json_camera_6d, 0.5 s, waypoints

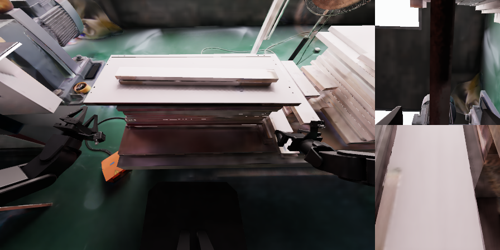R 457 32 538, 1 -49 87, 100 -1 -2, 98. L -372 -44 452, 15 -86 50, 1 50 86, 52. Base. Camera 588, -1 -51 -86
{"right": {"position": [0.457, 0.032, 0.538], "rotation": [-0.021, -0.871, -0.490, 1.000, -0.013, -0.020], "gripper": 0.098}, "left": {"position": [-0.372, -0.044, 0.452], "rotation": [0.989, 0.122, -0.084, 0.012, 0.502, 0.865], "gripper": 0.052}, "base": [0.000, 0.000, 0.000]}

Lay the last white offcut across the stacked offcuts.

{"right": {"position": [0.457, 0.026, 0.557], "rotation": [-0.023, -0.878, -0.479, 1.000, -0.015, -0.020], "gripper": 0.100}, "left": {"position": [-0.372, -0.044, 0.452], "rotation": [0.989, 0.122, -0.084, 0.012, 0.502, 0.865], "gripper": 0.052}, "base": [0.000, 0.000, -0.001]}
